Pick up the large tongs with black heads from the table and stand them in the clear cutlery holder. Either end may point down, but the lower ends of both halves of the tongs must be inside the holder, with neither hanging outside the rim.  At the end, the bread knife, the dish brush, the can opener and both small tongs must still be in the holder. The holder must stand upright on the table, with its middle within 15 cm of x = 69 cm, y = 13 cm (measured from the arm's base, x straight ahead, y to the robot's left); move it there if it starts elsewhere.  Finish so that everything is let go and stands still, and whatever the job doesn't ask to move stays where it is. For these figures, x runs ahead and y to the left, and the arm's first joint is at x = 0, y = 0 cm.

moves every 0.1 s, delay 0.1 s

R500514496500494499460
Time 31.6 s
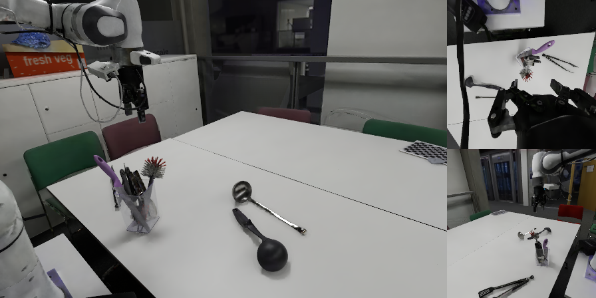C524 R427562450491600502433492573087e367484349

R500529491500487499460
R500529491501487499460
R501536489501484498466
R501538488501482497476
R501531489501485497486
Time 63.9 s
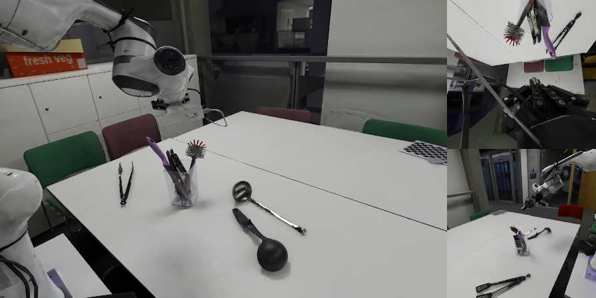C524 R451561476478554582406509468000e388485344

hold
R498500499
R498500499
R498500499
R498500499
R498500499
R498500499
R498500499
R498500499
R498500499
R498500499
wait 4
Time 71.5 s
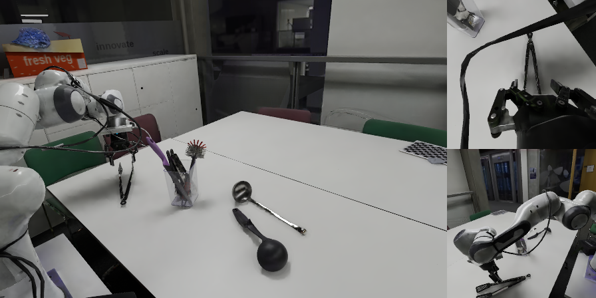C524 R375639523510592462403500474087e369544434

R498499499
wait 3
R499514499
R498527500
R498533501
R497537503
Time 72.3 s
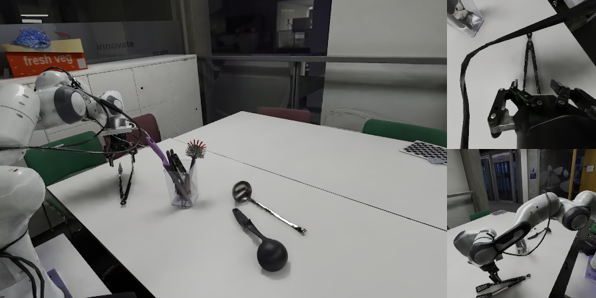C524 R374643522510591461403499474087e369546434

R497534506
R497528508
R497522510
R497518510
R498515510
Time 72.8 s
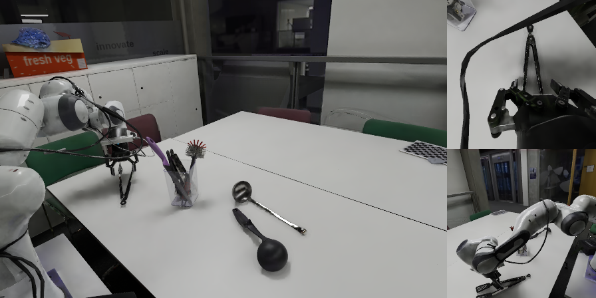C524 R374652521510591460403499474087e369551435

R498514510
R498514509
R498515509
R498514508
R498511508
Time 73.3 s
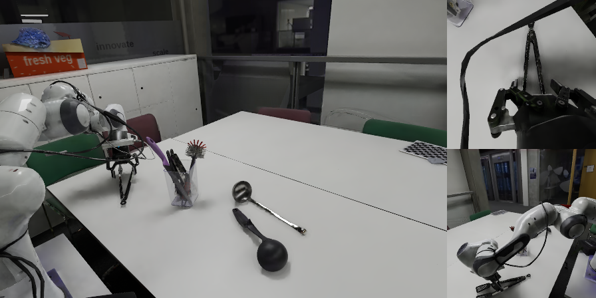C524 R374656521511591460404500474087e369554436

R498508508
R498505508
R498504508
R498504508
R499504506
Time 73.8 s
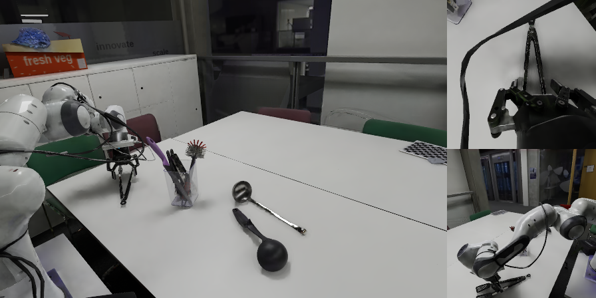C524 R374657522511591461404500474087e369555436

R499504504
R499503502
hold
hold
hold
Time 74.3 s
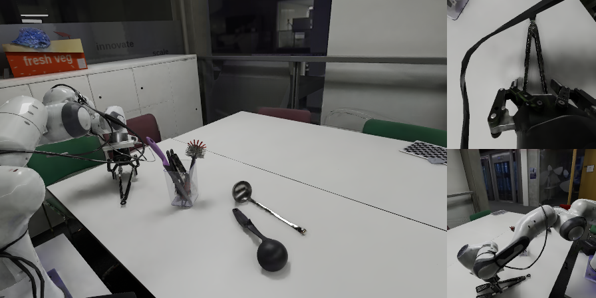C524 R374658524511592462404500474087e369556436

hold
hold
hold
hold
R501499499499499500460
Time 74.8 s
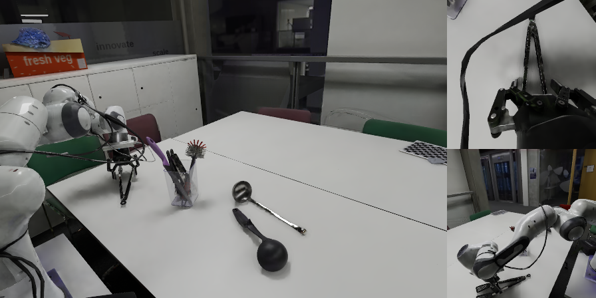C524 R373658524510592462403500474087e369556436

R501499499499499500460
R501499499499499500460
R501499499499499500460
R501499498499499500460
R501500497499499500460
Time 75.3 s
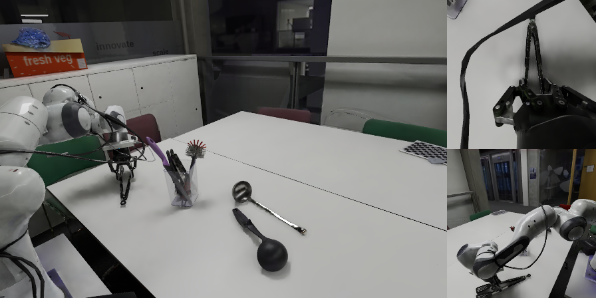C524 R373657524510592463403500474044e369556436

R501502497499499500460
R500502497499499500466
R500502497499499500472
R500502497499500500472
R500502498499500500472
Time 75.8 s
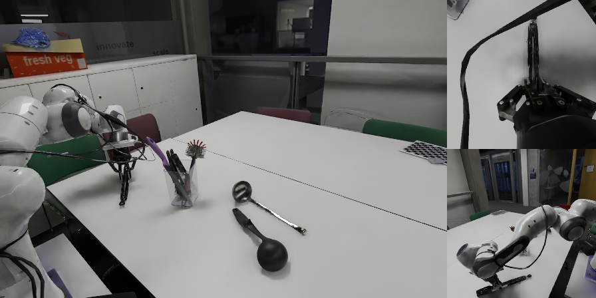C524 R373657524510592462404500473028e369556436

R500502498
R500502499
R500502499
R500502500
R500502500
R500502500
R500502500
R500502500
R500502500
R500502500
R500502500
R500502500
R500487500
R500472500
R504455494504499500490
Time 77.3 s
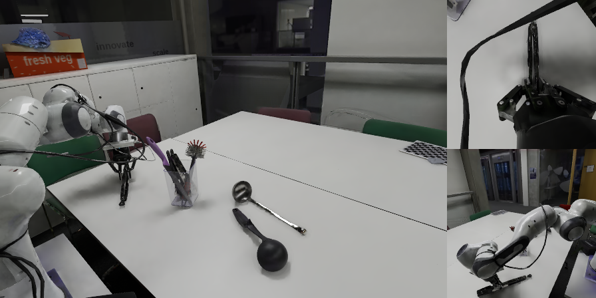C524 R373657523510592461404500473028e369553435

R507438488507499501490
R513427478513499501490e501382461
R513435474511499501490
R516434458513498501490
R512455457509498501490
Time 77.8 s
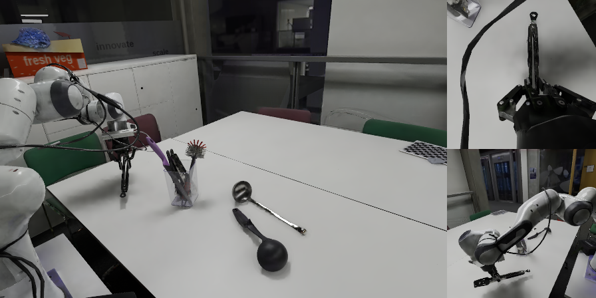C524 R377640523508596472404500473028e370535430

R508470464507498500490
R503481472504498500490
R501488483503498499490
R500491490503498499490
R500490495503499498490
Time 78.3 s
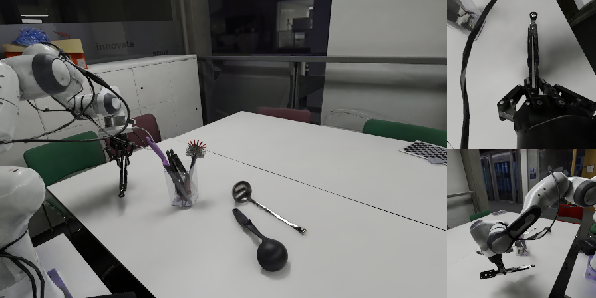C524 R379635516507597476404500472028e371520423

R499490495
R499492494
R500496495
R501500496
R501503499
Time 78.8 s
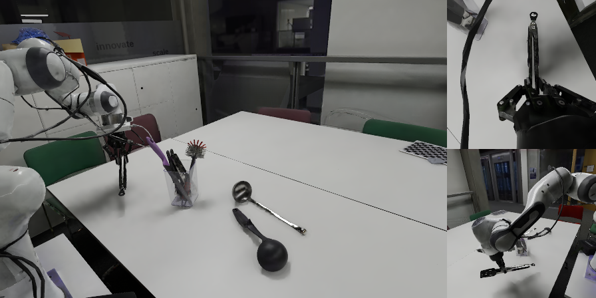C524 R378631514509597478404502470028e370516420

R501504501
R501503502
R501502503
R500502503
R500502503
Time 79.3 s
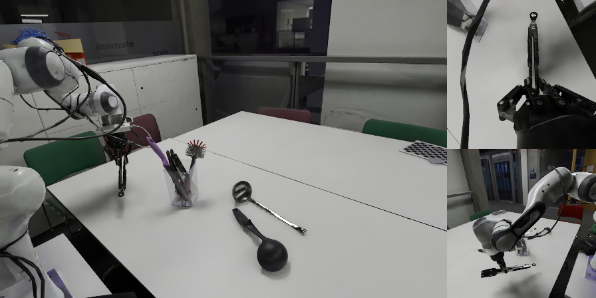C524 R379632514509597478404502472028e370516420

R500502503
R500502503
R500502503
R500501503
R500500503
R500500503
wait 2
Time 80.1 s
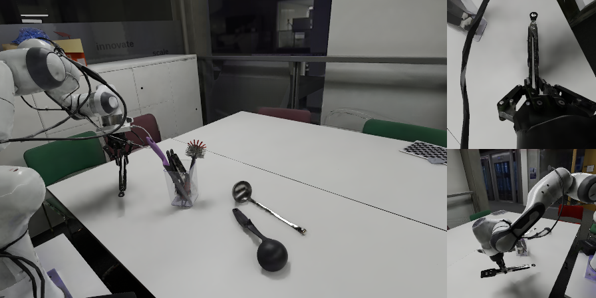C524 R379632515509597478404502472028e370517420

hold
hold
R501499498
R508481487506499501490
R515462476512498502490
R522445463518497503490
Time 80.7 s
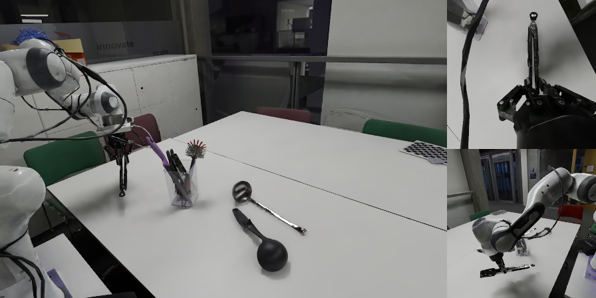C524 R380631516509598482404504472028e371513417

R524432450520496505490
R516446451515497505490
R516447446515496505490
R517450446517496505490
R521447446521495505490
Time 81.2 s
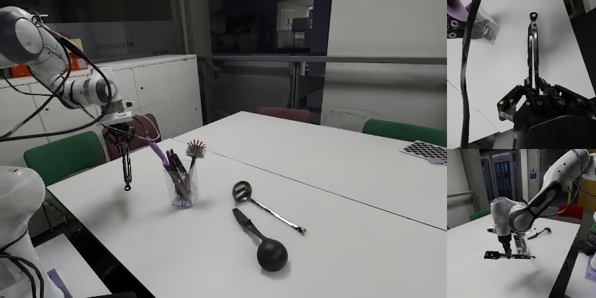C524 R389611507506600503404507472028e375496396

R525441444523495505490
R526438442524496506490
R525437442525496507490
R526439443526496507490
R527441445527496507490
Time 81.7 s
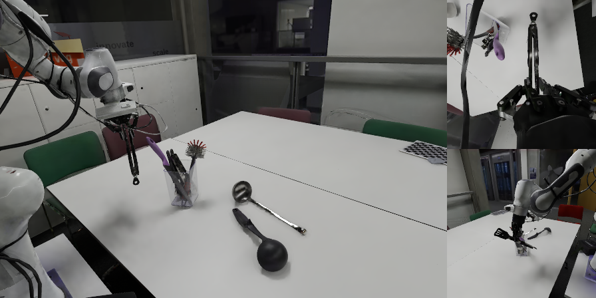C524 R402589493501595530405510471028e379486367

R530444448528496507490
R532445451528496507490
R535449455529496507490
R535452460529496508490
R532461469527495508490e528525430
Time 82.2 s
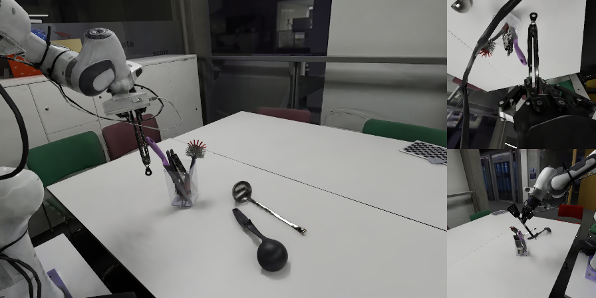C524 R420568479494581558404512474028e385487337

R528469476525495508490e532526443
R523477484522496506490
R525484492521496506490
R528489498521496505490
R529493502520496505490
